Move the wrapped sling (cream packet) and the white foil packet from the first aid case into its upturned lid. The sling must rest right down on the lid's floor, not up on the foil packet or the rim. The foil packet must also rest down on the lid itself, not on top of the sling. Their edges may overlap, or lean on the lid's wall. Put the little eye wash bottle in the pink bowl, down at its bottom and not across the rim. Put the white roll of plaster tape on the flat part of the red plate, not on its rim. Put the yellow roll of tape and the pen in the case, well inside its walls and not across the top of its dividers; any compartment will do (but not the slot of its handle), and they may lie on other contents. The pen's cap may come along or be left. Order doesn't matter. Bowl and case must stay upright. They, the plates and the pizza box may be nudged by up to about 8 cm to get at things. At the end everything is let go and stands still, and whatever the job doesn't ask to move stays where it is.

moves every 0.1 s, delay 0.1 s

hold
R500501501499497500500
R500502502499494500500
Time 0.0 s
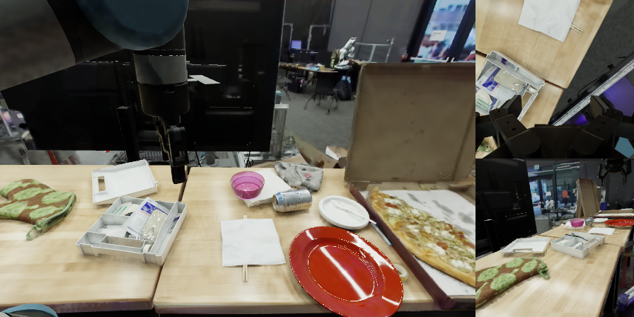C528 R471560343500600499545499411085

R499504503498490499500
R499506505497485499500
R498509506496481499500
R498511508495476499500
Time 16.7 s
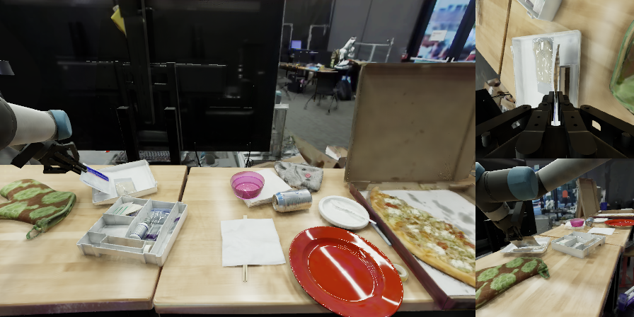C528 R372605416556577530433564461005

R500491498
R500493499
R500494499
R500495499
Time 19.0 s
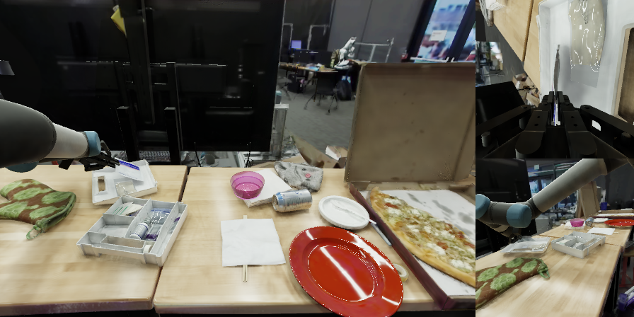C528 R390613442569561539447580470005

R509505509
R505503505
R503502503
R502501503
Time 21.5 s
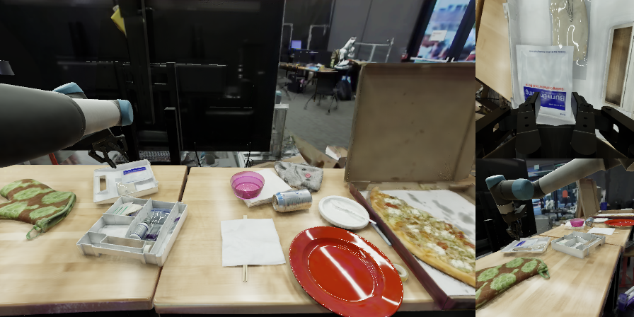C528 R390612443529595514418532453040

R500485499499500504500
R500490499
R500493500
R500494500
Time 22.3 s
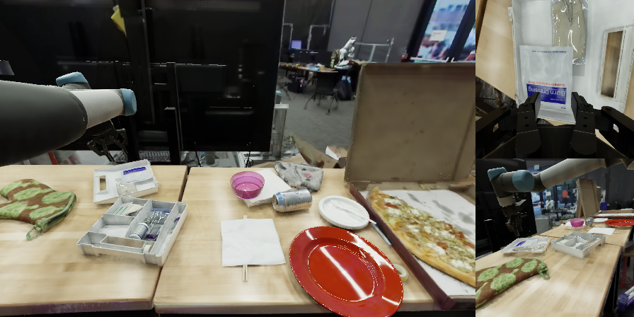C528 R390607443524596513416527453040

hold
hold
hold
R500502500
R500502500
R500502500
R500502500
R500502500
R500502500
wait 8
R506500496500501501500
R523499487498504504500
R547499473496509508500
R573497454494515514500
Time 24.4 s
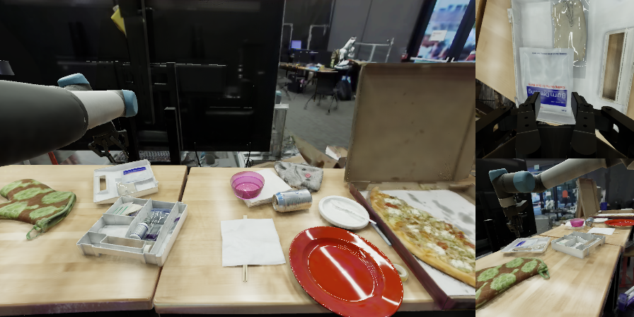C528 R391608442523597512415526453040

R593496433492520519500
R604497412491525525500
R582497426493521520500
R578500413494523523500
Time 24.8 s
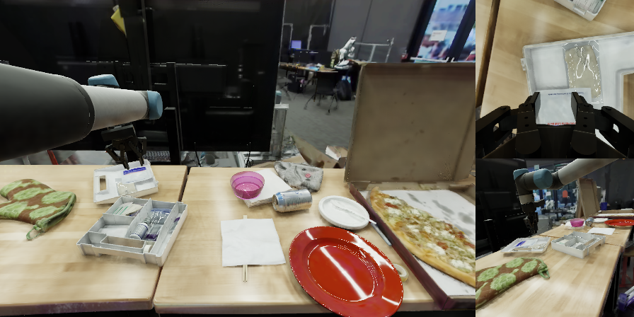C528 R415609426508600501406508468040

R569503404496526525500
R562506394497529528500
R551508391499530529500
R537510398500529527500
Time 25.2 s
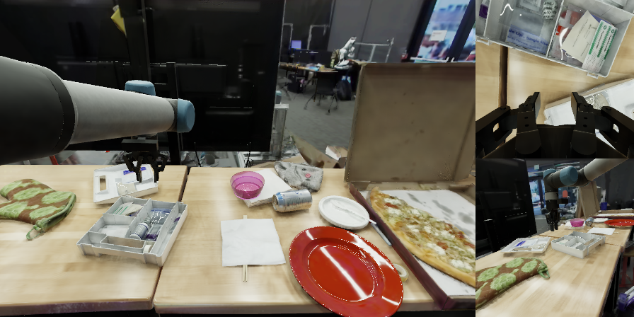C528 R432610403486599497402486489040

R524510414501525523500
R514508436502519517500
R507505459502513511500
R503502477502507506500
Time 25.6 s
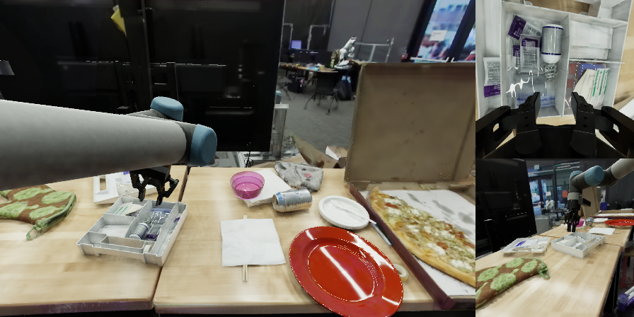C528 R437613383469595502405468508040

R501499488501504503500
R501498495
R500497498
R500497499
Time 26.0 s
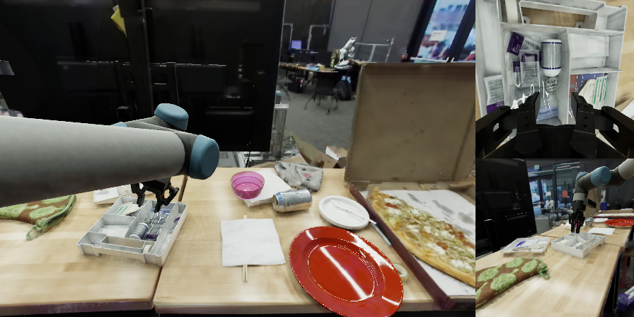C528 R438614380466594503407466511040

R500498499
hold
hold
hold
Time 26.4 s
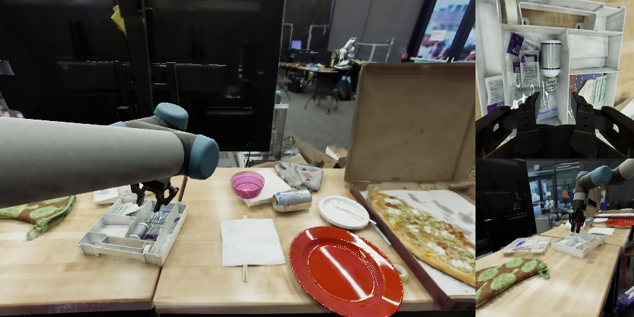C528 R438613380466594504407466511040

hold
hold
R500504505500500500460
R499508510500500500460
R499512514500500499460
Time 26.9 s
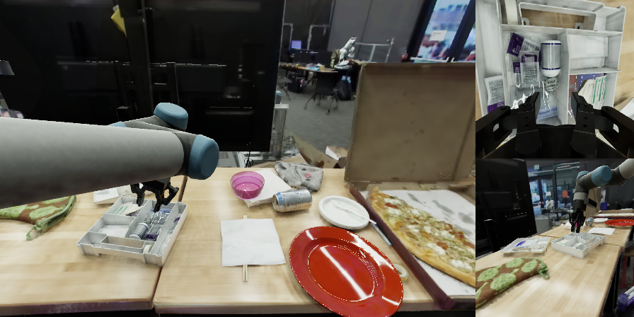C528 R438613380466594504407466511040

R499514518
R498515519500500499473
R498516520500500499488
R499513517
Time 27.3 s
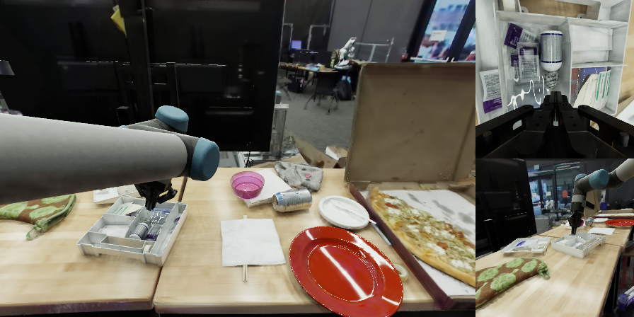C528 R437617384467594504407466512001

R498515512
R498517507
R497520504
R497519501
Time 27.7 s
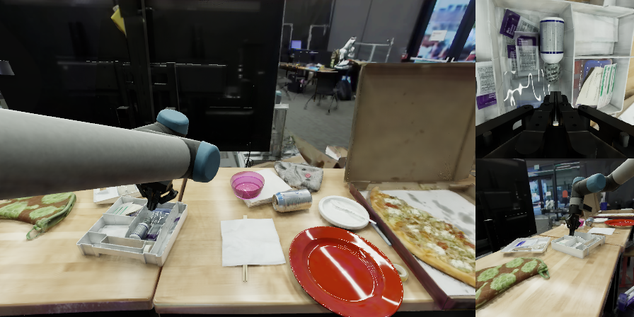C528 R437620387467594504406467512001

R497518499
R497516498
R497512493
R497508489
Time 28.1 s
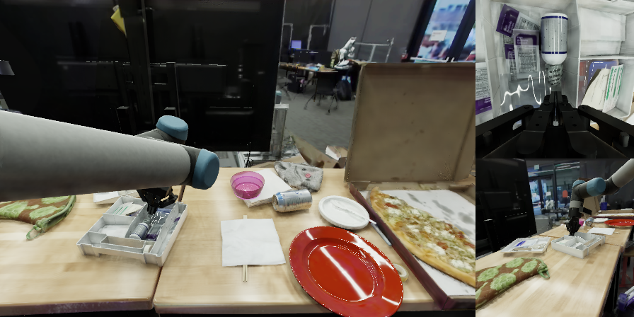C528 R436624386467594504406467512001

R497506486
R498503485
R499502487
R502500489499500495499
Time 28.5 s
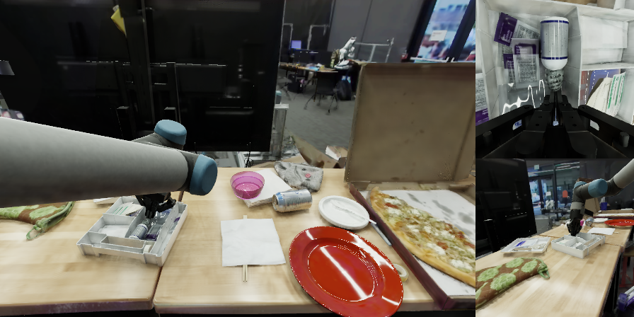C528 R436625383467594504406467512001

R505500490499500491499
R507499492499500488499
R507499494499500489499
R507499494499500489499
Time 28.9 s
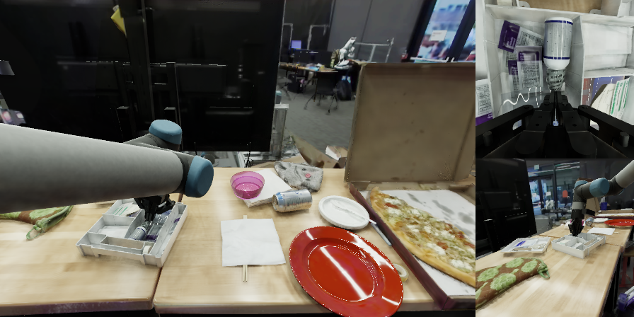C528 R437625381474596503404473512001

R506499495499500489499
R506499495499499489499
R506499495499499490499
R506499496499499490499
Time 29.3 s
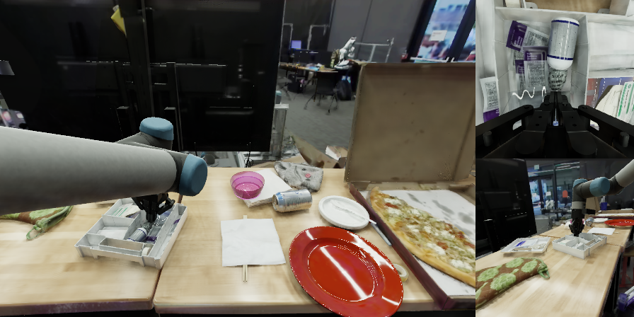C528 R439625379482598502402482513001

R504499497499500492499
R504499497499500493499
R503500497499500494499
R503500497499500494499
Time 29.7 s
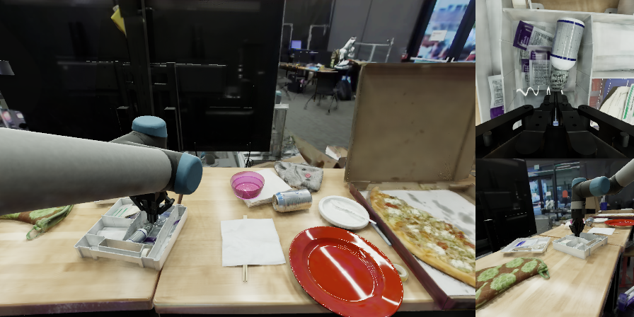C528 R440624379489599501401488513001

R503500497499500494499
R503500497499500494499
R503500497499499494499
R503500497499499494499
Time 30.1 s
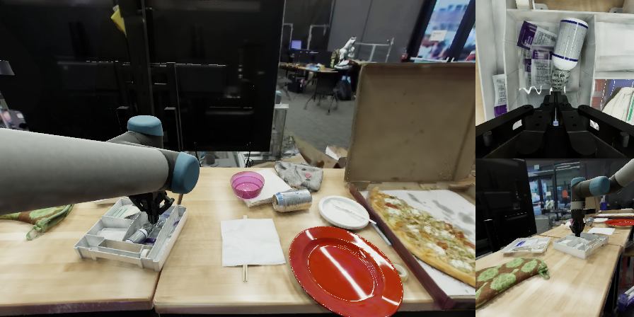C528 R441624378493600500401493513001

R503499497499499494499
R503499498499500494499
R502499499500500495499
R502499501500500497499
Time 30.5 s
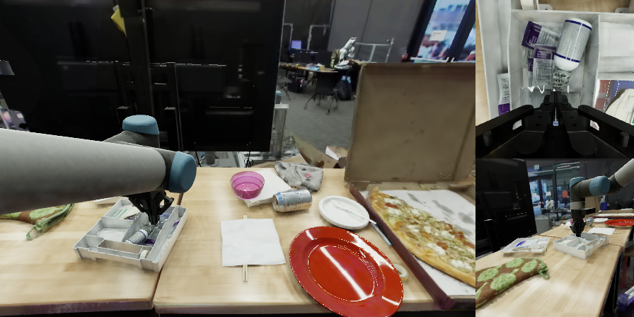C528 R442624377498600500401498513001

R501499502
R500500503
R500500503
R500500502
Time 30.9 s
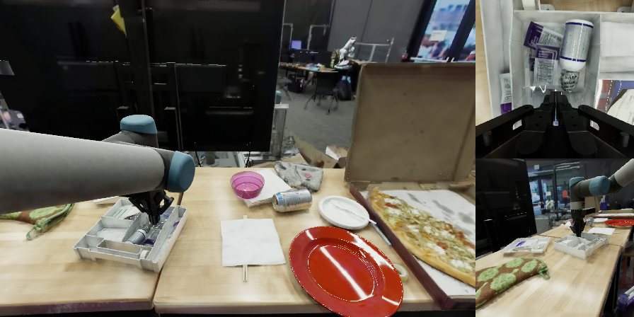C528 R442624377499600500401499513001

R500500502
hold
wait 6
R500495499500500500525
R500490499500500500525
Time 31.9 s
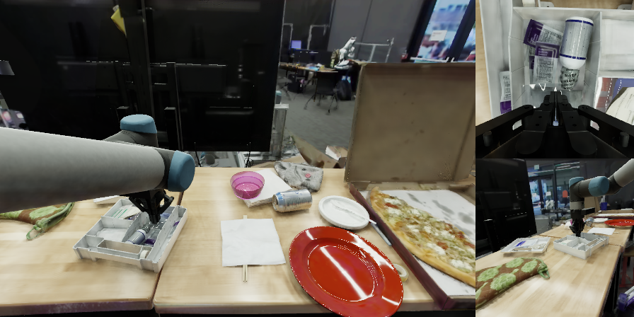C528 R442624378500600500401500513001

R498490495501501506525
R495490491502502512525
R495493491502502512513
R494495489502502515500
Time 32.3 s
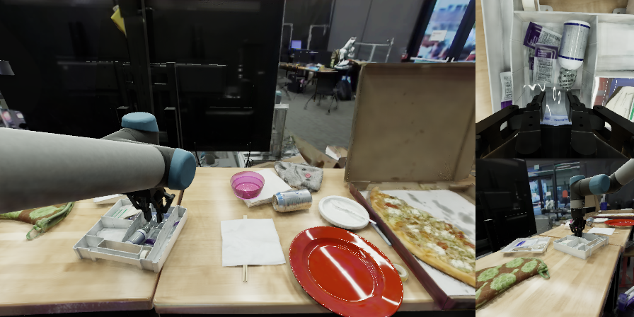C528 R441622377496600500401496513026

R494497489502502516500
R494498488502502517500
R494498488502503517500
R494498488502503516500
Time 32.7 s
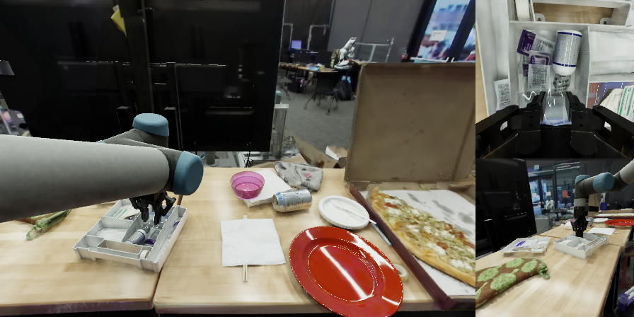C528 R440621375483599502403483514026

R494498489502503515500
R495498490502502514500
R496499492502502511500
R497500494501501507500
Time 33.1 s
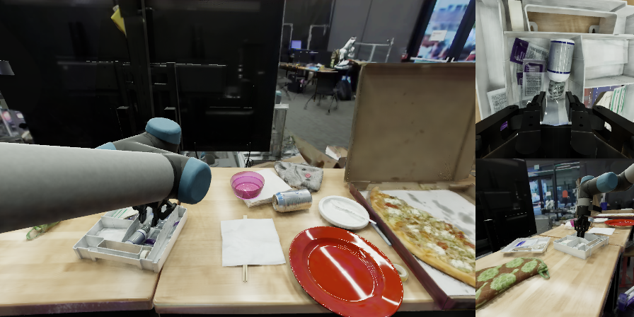C528 R439621373470595504406469516026

R497502495501501504500
R498504496
R498504496
R498505496
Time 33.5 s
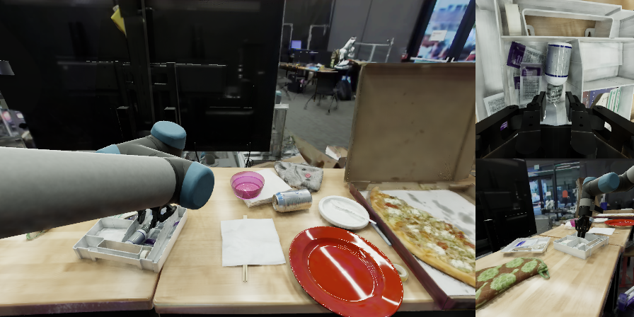C528 R438621372467594505407466517026

R498504497
R498504497
R499503498
R499503498
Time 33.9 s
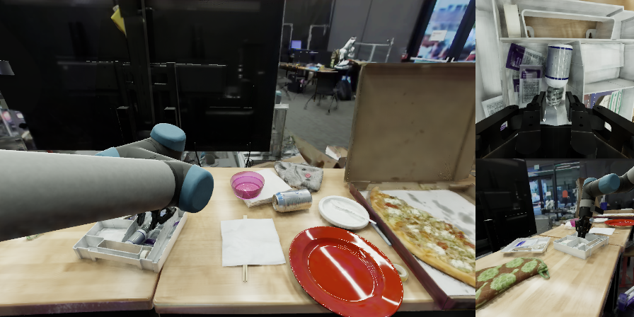C528 R438623371467594505407466517026

R498504498
R498504498
R498504498
R498504499
